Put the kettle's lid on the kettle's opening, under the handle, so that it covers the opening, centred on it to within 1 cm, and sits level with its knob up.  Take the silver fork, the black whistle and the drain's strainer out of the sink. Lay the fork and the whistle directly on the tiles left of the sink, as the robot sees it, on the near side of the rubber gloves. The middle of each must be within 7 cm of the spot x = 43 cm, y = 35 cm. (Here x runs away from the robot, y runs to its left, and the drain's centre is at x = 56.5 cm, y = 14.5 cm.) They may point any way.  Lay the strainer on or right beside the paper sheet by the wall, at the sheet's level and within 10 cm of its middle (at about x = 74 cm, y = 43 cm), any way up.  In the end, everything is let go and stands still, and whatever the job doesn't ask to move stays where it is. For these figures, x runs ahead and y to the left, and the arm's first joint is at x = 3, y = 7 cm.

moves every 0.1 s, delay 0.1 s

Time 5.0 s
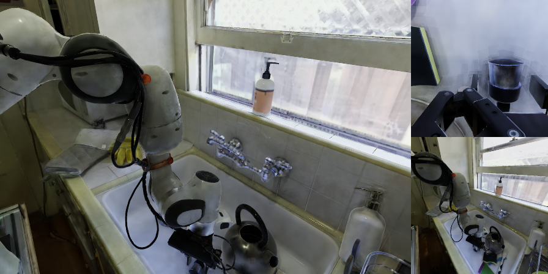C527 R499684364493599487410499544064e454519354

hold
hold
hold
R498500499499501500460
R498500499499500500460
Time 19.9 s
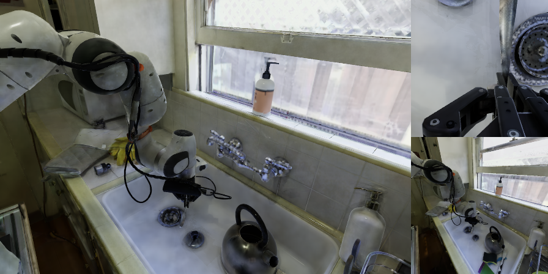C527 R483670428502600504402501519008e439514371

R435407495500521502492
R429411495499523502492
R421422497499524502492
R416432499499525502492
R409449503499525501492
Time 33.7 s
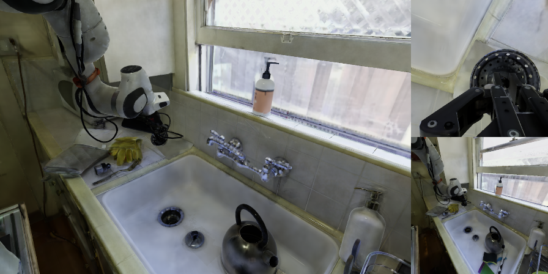C527 R451618476513591539406498535015e413488371

R506542570509497495490
R508544554507498496490
R511537537504499497490
R512529526503500498490
R511517520
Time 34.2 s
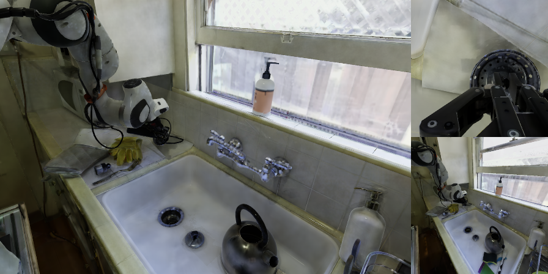C527 R450630490515588546405499532015e413500382

R510509516
R508504513
R507502511
R506503510
R506503509
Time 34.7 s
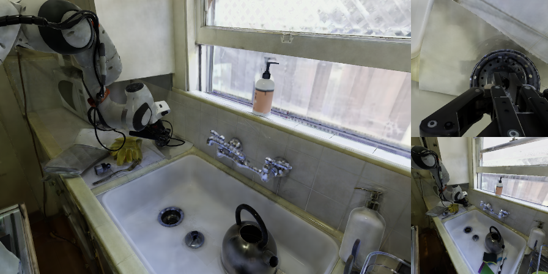C527 R451632493515587547405499532015e414504385

R505504508
R504504506
R502503504
R501501502
hold
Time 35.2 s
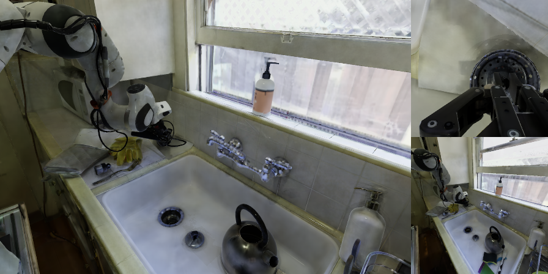C527 R452633495516587547405500532015e415506386

hold
R499499498
R499499498
R499499498
R499499498
R499499498
R499499498
R499499498
R499499498499500500520
R500499498499500500520
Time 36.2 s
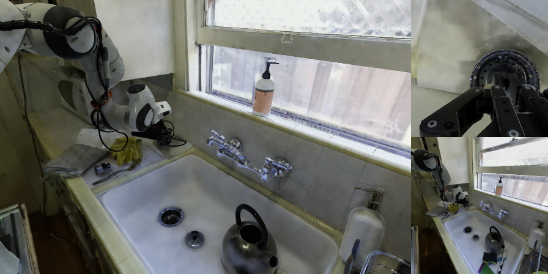C527 R452633496516586548405500532015e415507386

R500499498499500500519
R500499498499500500510
R500499498
R499499498
R499500498
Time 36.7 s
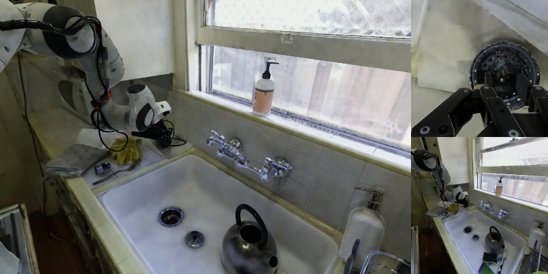C527 R452633496516586548405500532034e415507386

R499500497
R499500498
R499500498
R499500498
hold
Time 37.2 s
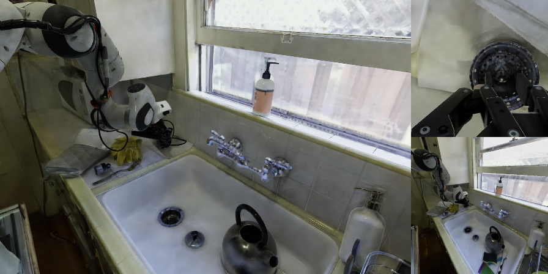C527 R452633495516587547405500532034e414506386

R498492495
R497483492
R495464479500498500500
R493449467499497501500
R496460448491485502500
